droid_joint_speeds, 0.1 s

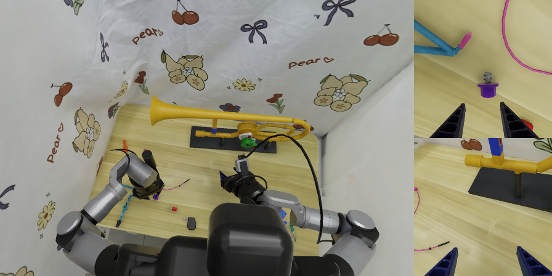R joints -44 -50 61 -134 -11 65 -16, 383 -14 196, 67 45 -59, 40 -89 -22, 60. L joints -24 56 -29 -103 60 89 26, 293 288 51, -5 -3 -100, 48 -88 0, 38. Camera 20 56 1292, 41 2 -91, 7 -100 1

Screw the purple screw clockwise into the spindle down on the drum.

[0.00, 0.00, 0.00, 0.00, 0.00, 0.00, 0.00, 0.42, 0.01, -0.13, -0.11, 0.08, -0.19, -0.17, 0.00, 0.63]
